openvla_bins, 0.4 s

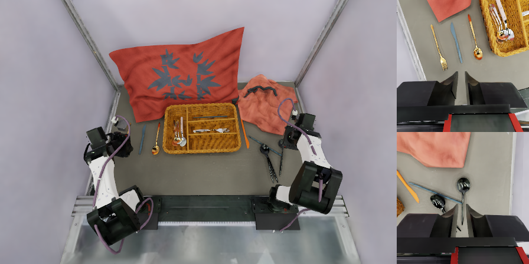R 429 63 967, 15 3 99, 97 20 -15, 20. L -323 72 927, 22 -23 95, 96 20 -17, 19. Camera 963, -4 -50 -86

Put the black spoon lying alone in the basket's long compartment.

130 139 147 128 130 132 59 128 128 128 128 128 128 53
